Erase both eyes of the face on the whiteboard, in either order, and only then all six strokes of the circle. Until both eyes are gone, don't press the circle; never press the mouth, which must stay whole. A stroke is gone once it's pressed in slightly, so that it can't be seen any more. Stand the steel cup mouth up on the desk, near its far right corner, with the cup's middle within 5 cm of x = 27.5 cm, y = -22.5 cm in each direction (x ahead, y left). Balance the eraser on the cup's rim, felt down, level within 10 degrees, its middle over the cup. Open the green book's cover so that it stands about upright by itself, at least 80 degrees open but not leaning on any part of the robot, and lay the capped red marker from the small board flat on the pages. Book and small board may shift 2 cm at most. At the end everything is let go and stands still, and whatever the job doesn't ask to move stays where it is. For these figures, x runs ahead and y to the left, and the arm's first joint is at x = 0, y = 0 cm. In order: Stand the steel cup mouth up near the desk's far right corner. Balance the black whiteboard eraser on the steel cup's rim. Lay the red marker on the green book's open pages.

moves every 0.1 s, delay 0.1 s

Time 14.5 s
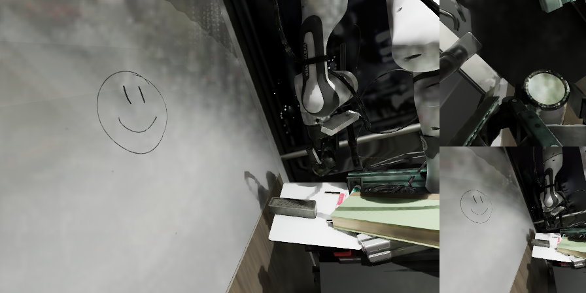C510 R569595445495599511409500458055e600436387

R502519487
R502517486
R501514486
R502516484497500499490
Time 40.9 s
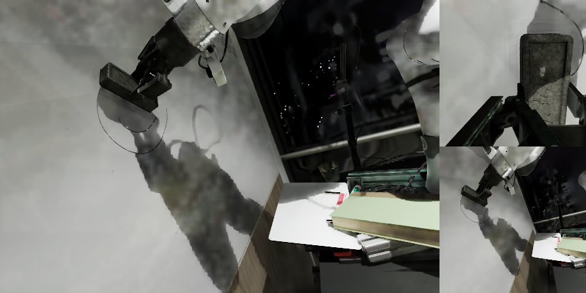C510 R457476367408520534492576435049e622433356

R475503493
R478502503
R483502504
R488501504
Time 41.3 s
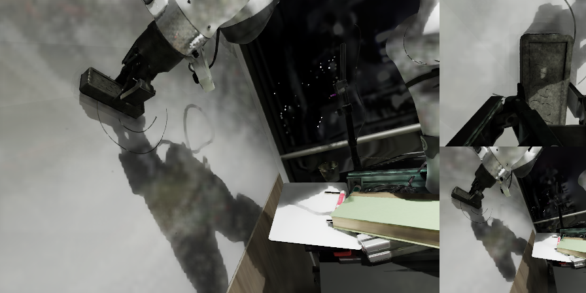C510 R451476366408520534492575435049e617433357

R493501503
R494501502
R498504500
R502508498
R511520493
R519531488
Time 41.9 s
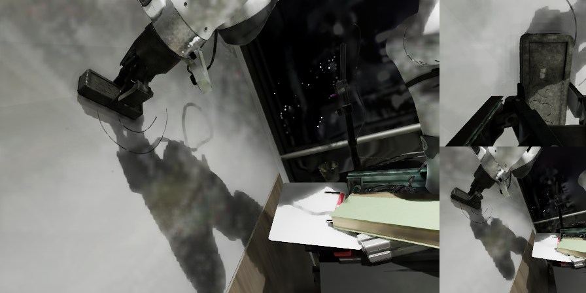C510 R451477366408521534492575435049e616433357

R516556486
R512574486
R502572490
R494564494
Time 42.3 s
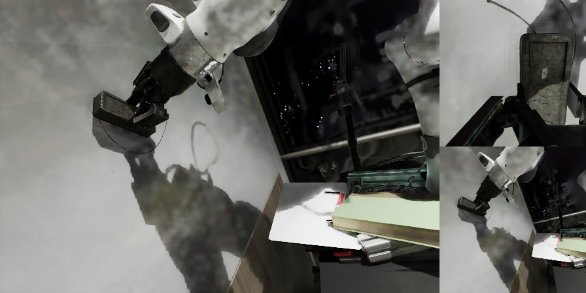C510 R453492364409522535493576436049e614433357

R488539499
R486519501
R486505501498500503490
R487497501498500503490
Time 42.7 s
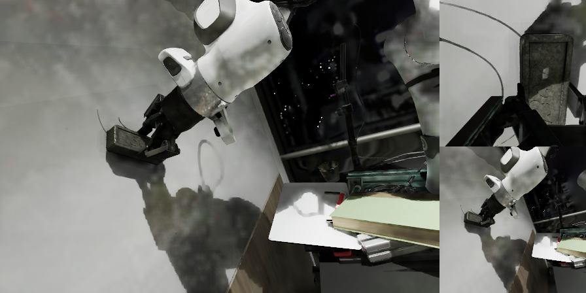C510 R450505364409522536493576436049e605432359

R491496501499500503490
R493497501
R495499500
R496500499
R506504496500500502490
R515508494501501501490
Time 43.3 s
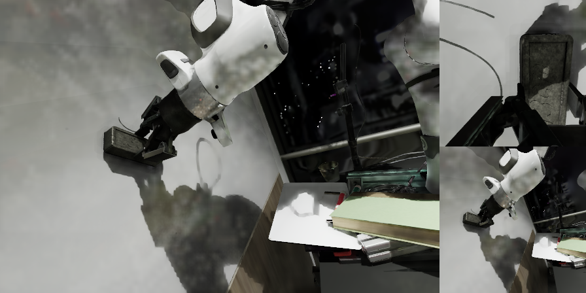C510 R449505364409522535493576435049e604432359

R528507510512501495490
R540505526524501490490
R548499550538501484490
R553493568546502480490
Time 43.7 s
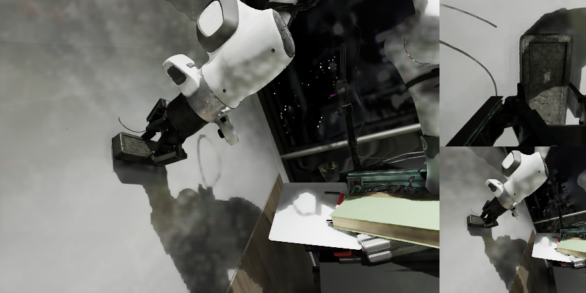C510 R453509368410523537500584447049e606432359

R552491574547503478490
R549491571546502478490
R532493551533501484490
R517495533521500490490
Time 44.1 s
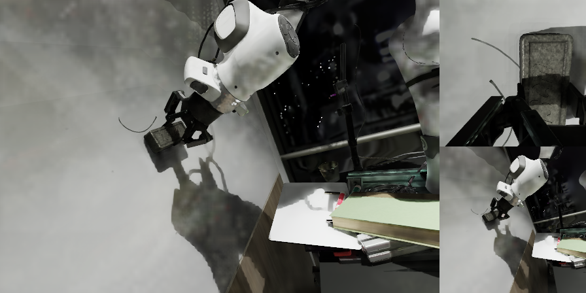C510 R463507390416522550519598489049e613432357

R505498516511499495490
R498499508505499497490
R496499504
R494500503
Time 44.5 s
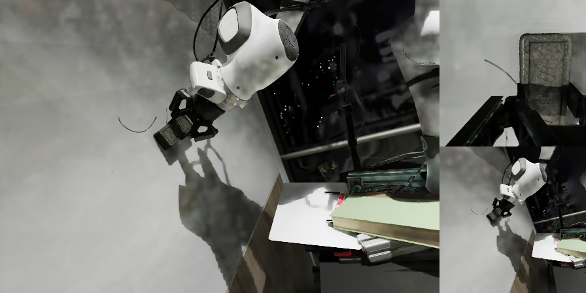C510 R465506396417520553525597502049e614433357

R495499502
R495499502
R495499502
R495499502
R495499502
R495499502
R495499502
R495499502
R501500500
R506500498
R524505498
R541510499500501500490
R555519515496508499490
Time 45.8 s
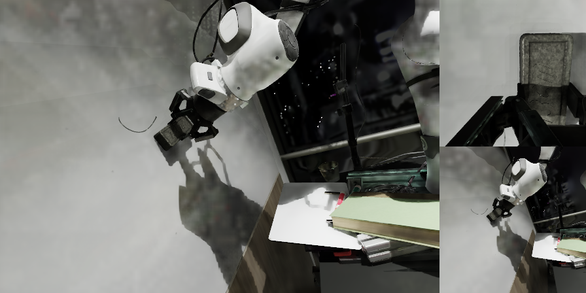C510 R466507396418521553526597503049e615433357

R564523530491514500490
R564526548485523500490
R561529559481530500490
R558533561478534500490
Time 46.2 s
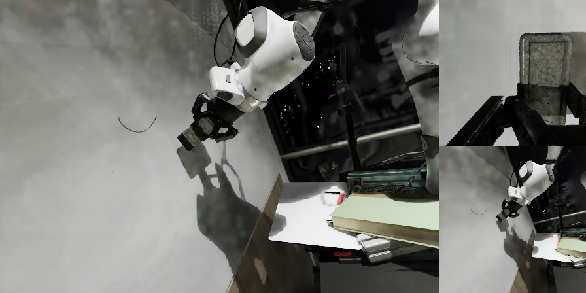C510 R479515407426527562528596491049e620433355

R557537559477535499490
R559541555476536498490
R561545552475537498490
R564548546474538498490
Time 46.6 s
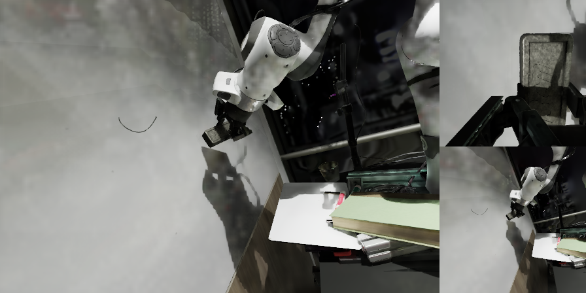C510 R494525425451544575520590460049e619433355

R566550542474538498490
R569552534472539498490
R572554528471540498490
R573554519469541500490
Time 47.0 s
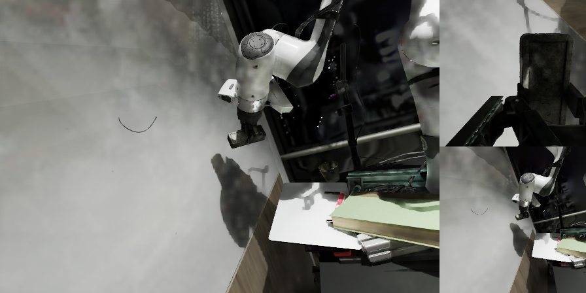C510 R512539440481565573499574433049e616432359

R574555512468542501490
R572554503466543504490
R570553496465544505490
R564550489465544508490
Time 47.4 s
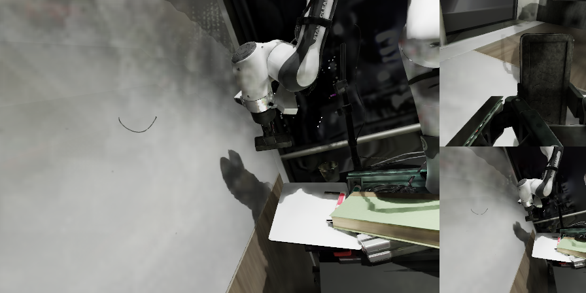C510 R533554446506586550464549420049e613432365

R558546484465544510490
R549541479467543512490
R542537477469542513490
R530528477475534511490
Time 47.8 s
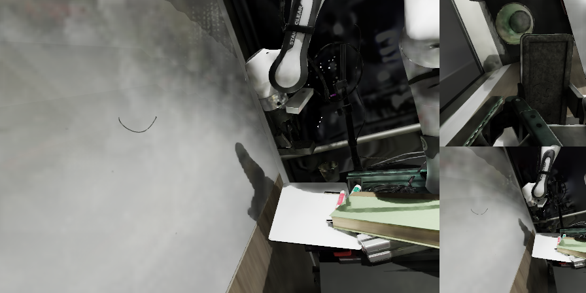C510 R549567445510599514426516435049e612432371

R521520479481525509490
R511512481488515506490
R504506482492508503490
R501503482494504502490
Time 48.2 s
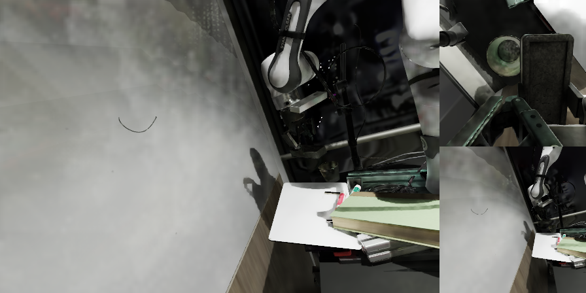C510 R556573444502600496411500454049e611433374

R500502483495502501490
R501502483496501501490
R501502483496501501490
R501502485496501501490
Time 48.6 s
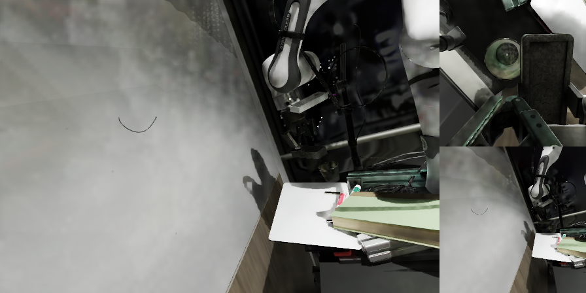C510 R556573443502600495410499456049e611433374

R499500488
R499497493
R499496496
R500496498
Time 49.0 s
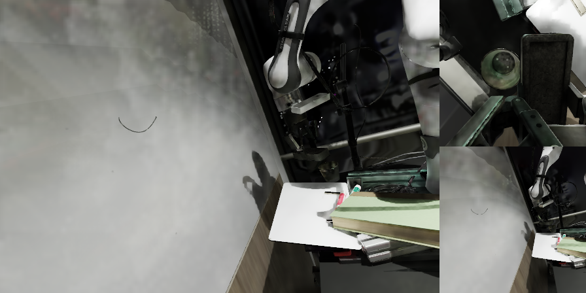C510 R556574440501600491410498456049e611433374

R500497499
hold
hold
hold
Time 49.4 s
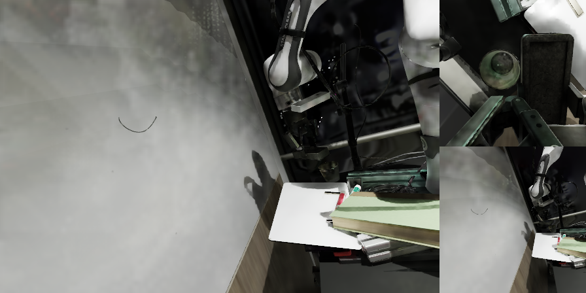C510 R556573439500600491410497456049e612433373

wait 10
R503504503
R505506504
R512513507
R518520510
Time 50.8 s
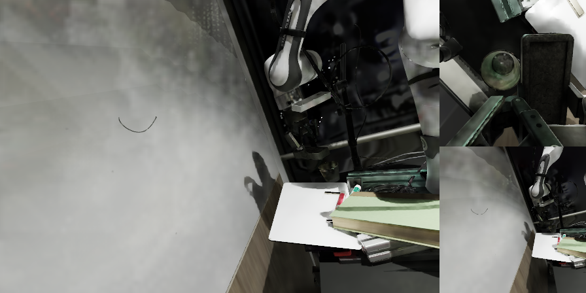C510 R557573439501600491410497457049e612433374

R523527513
R527532516
R525533515
R522531515
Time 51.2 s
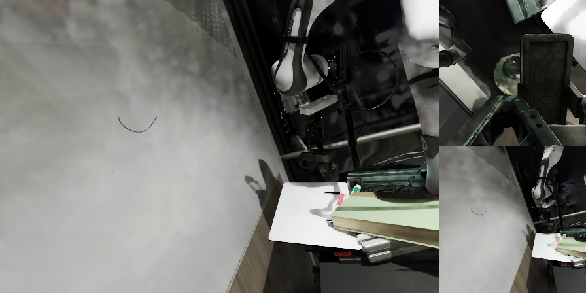C510 R563580442501600490410496456049e610433377

R516526512
R511522510
R506517508
R504514507
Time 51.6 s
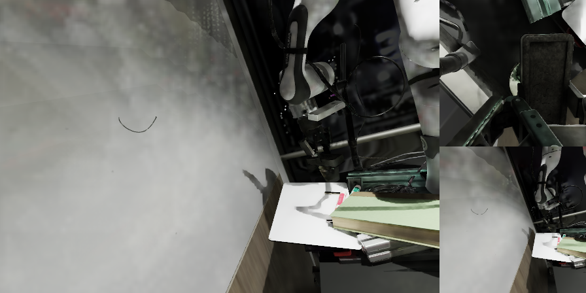C510 R567586444501600490410496456049e604434381

R502510506
R501507506
R500505506
R500504506
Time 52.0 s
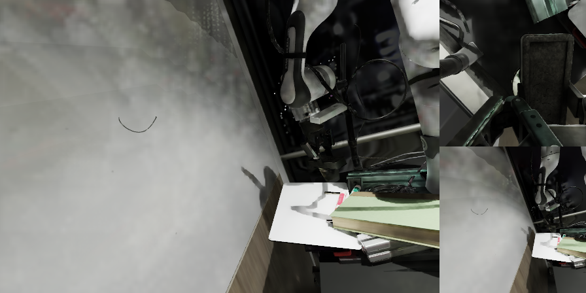C510 R568589444501599490410497456049e602435383

R499503506
R499503505
R500503504
R500502503
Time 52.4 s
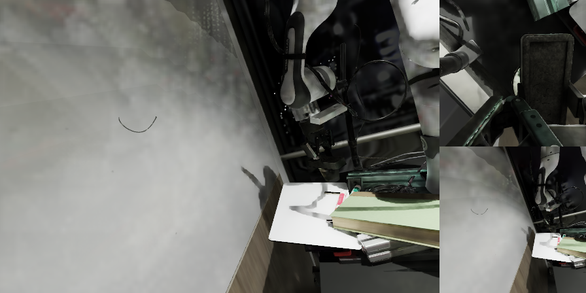C510 R568589445501600491410497456049e601435383

R501502502
R501502501
R501502501
R501501501500499499523
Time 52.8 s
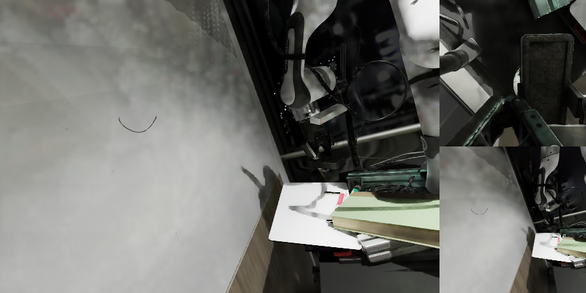C510 R568589445500600491410496457049e601435383

R500501500500500499523
R500496500500500499523
R500491500500500499516
R497479498500497499507
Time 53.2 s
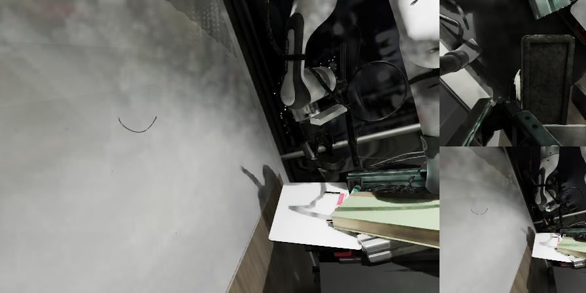C510 R568590445501600491410497456069e601435384

R495469494500493499500
R490464482499483498460
R486462471499474498460
R482469459498462497460
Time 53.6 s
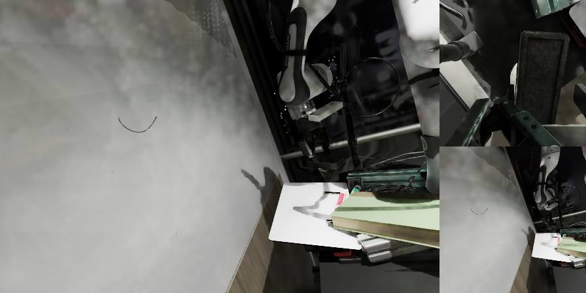C510 R566585444504600492416499446064e603434381

R480477450498452496469
R479485443498446495478
R480489441498443494488
R483492441499442492500
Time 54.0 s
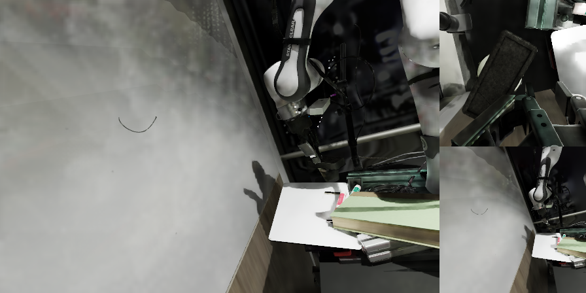C510 R558581432511599493449500414029e608433375

R487492442500441491500
R492494443502442490500
R496495444504442489500
R499496445505442488500
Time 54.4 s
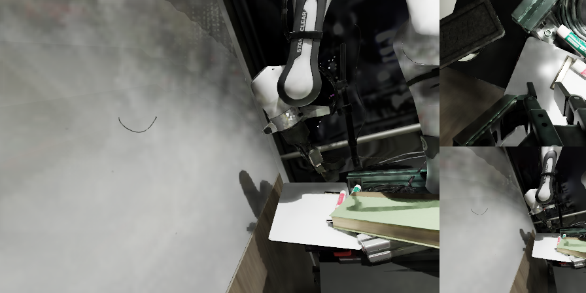C510 R551582413523597504514501401028e608432371

R500496445506442487500
R500495451507447488500
R500495457507451490500
R501493471506463493500
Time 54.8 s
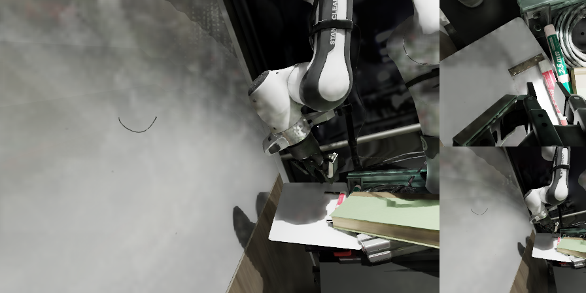C510 R549584396527594522565500424028e607432367

R503492482505472495500
R504490494505484497500
R505489502504491499500
R505489505504495500500
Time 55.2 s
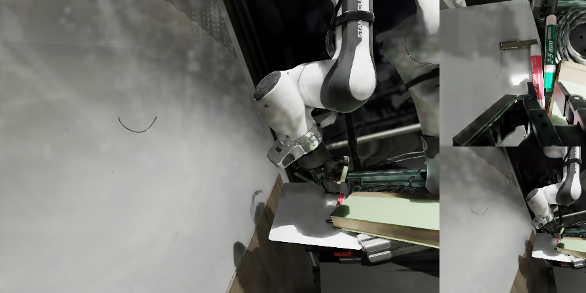C510 R548584390526592529579497439028e607432365

R505489506504497500500
R505489506504497501500
R504489506504498501500
R503490504503499502500
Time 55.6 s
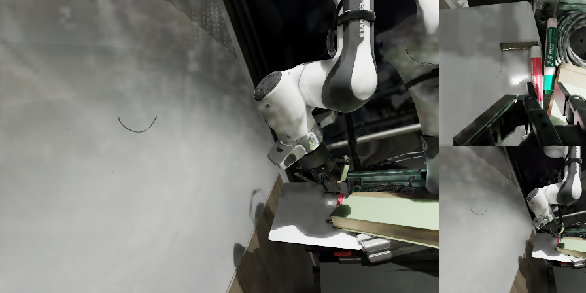C510 R549584391526592531581497441028e607432365

R502492502
R501495501
R500498500
hold
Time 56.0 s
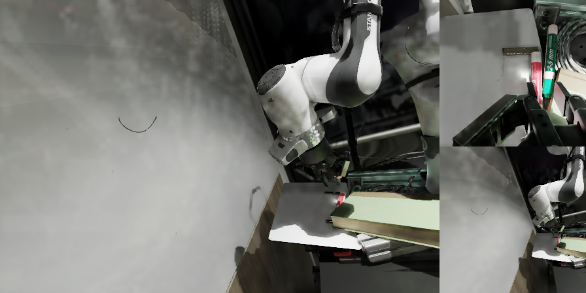C510 R550581392524591533582499442028e612432364

hold
R499502500
R499502500
R499502500
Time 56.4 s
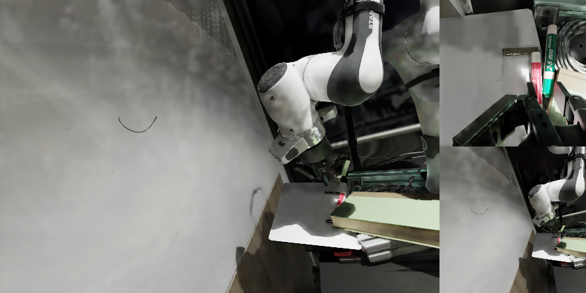C510 R550581391524591533581500441028e613432364

R499502500
R499502500
R499502500
R499502500
R498502500
R498501500
R497500500
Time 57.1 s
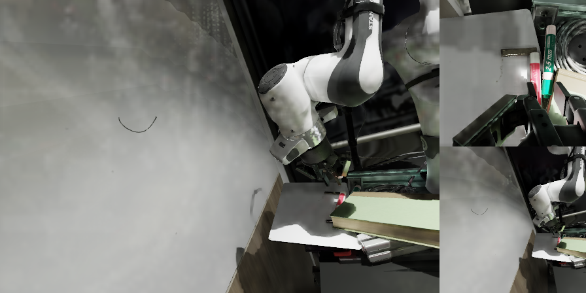C510 R550582391524591533581500441028e612432364

R497500500
R497500500
hold
hold
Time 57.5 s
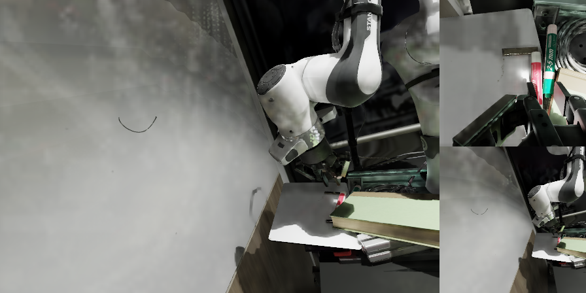C510 R550582392524591533581500441028e612432364

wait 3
R501503501
R502507502
R505516506
R509525510
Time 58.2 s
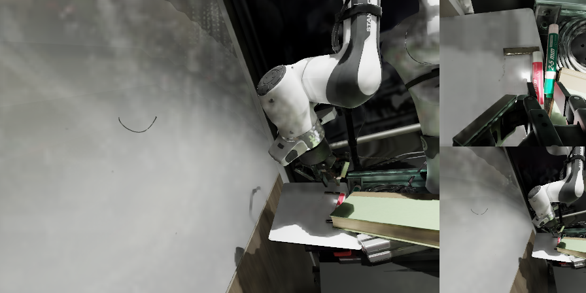C510 R549582392524591533581500441028e610432365

R512533513
R515538514
R513535512
R510530510
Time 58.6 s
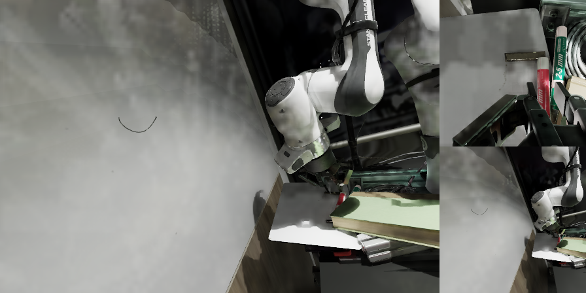C510 R551590395523591534582501442028e601433367

R504522507
R499515507
R496510506
R497506505
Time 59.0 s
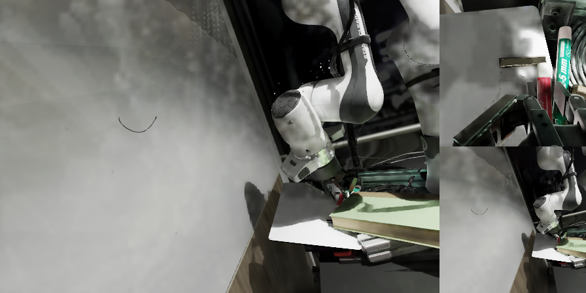C510 R553596397524591534581500442028e593434371

R498504504
R500502503
R500501502
R501501502
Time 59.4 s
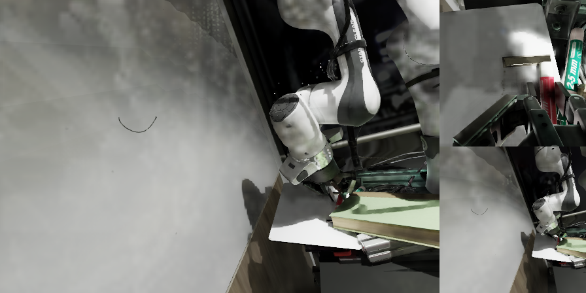C510 R552597398524591533581500442028e590435372

R501501502
R501501502
hold
hold
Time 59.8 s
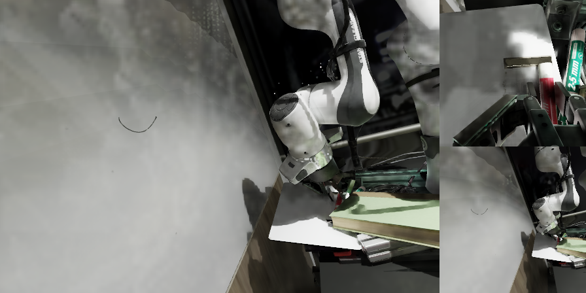C510 R552597398524591533581500441028e590435372

hold
hold
R501500500500499499473
R501500500500499499473
R501500500500499499476
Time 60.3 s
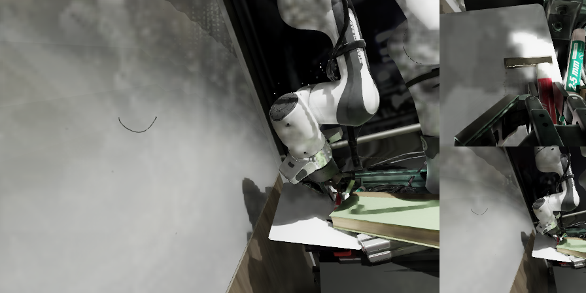C510 R552597398524591533581500441020e590435372

R501500499500499499484
R500498500500499500485
R499495502500499500485
R497485503
R495475505
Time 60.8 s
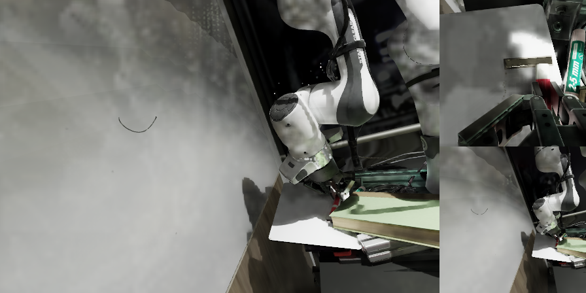C510 R552597398524591533581500441016e591435372

R490463498496503500490
R487454489494506499490
R481453468488510500490
R477456449483514500490
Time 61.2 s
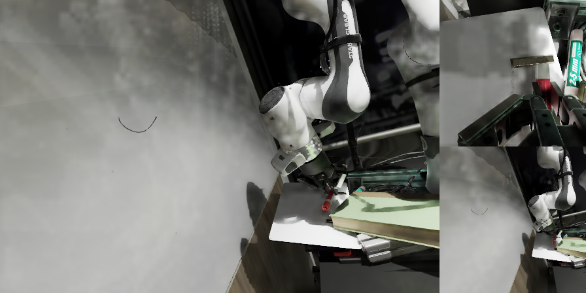C510 R549591398526593527577497437016e596433370

R475465432481515500490
R473473424480514499490
R473483421484510499490
R473491420488507498490
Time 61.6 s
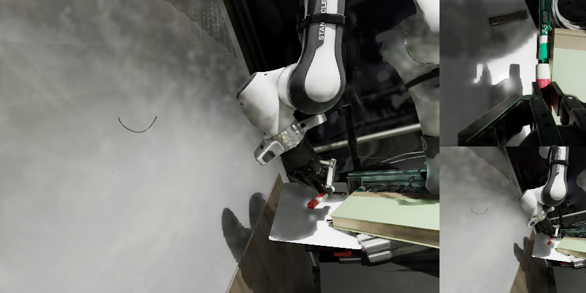C510 R541582382527596507566487426016e603432366

R475497425492503498490
R477502430495502497490
R483503445497502496490
R488503457498502496490
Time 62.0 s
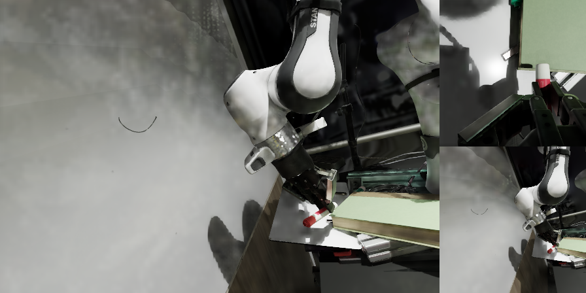C510 R533581363526596500565482426016e600433364

R494501472498502497490
R498499481498502497490
R500497486498503498490
R501496487498503498490
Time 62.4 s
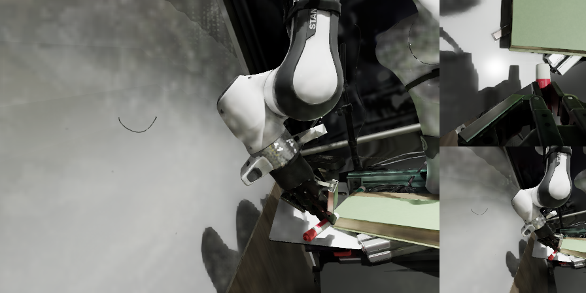C510 R530583357527596500565482426016e595434363

R502496487498502498490
R503496487498502498490
R503497488498502498490
R502497492
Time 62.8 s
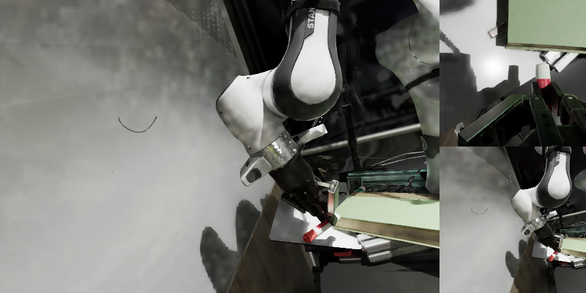C510 R530582356528596499564480425016e595434363

R501498496
hold
hold
hold
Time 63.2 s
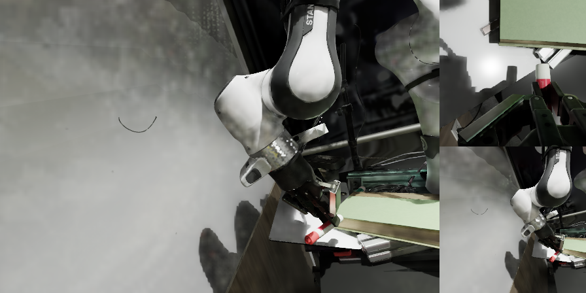C510 R530582354529596498563479425016e595434362

hold
R502505503499500501490
R504510504498501503490
R508520507496502505490
R512529510494502508490
R515527512495501507490
